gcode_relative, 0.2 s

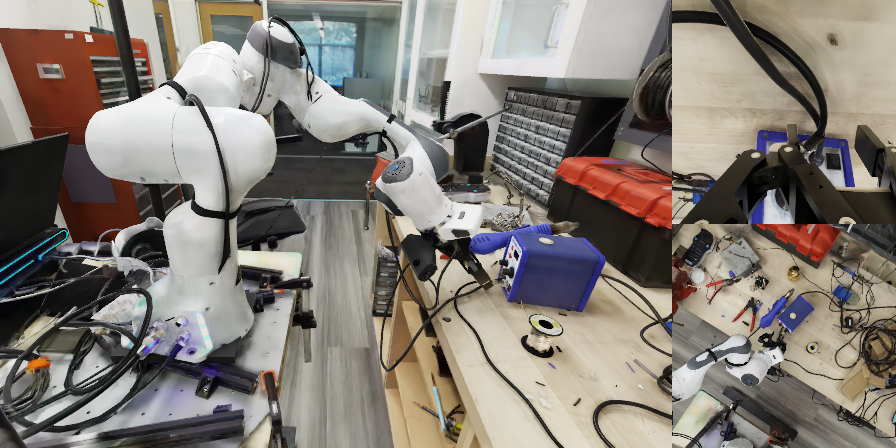R 562 136 33, 66 5 -75, -7 100 0, 49. Camera 209 -479 465, 2 90 -44, 100 -1 3

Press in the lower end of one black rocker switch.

G91 G1 X3.5 Y-0.7 Z0.1 A0.0 B0.0 C0.0 S49.8
